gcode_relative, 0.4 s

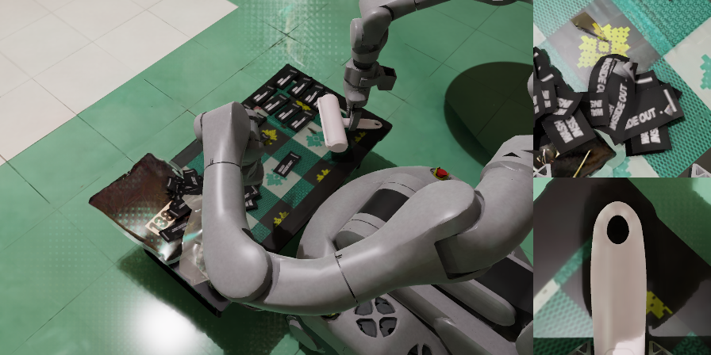R 459 -280 51, -1 -2 -100, -72 70 0, 31. L 502 162 150, 24 -17 -96, -62 -78 -2, 80. Camera 21 623 1163, 37 -43 -82, -75 -66 2

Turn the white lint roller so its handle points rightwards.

T1 G91 G1 X0.2 Y0.7 Z1.1 A0.4 B0.2 C16.9 S20.6
T2 G91 G1 X22.8 Y-16.9 Z-22.4 A3.2 B5.1 C-6.2 S65.6
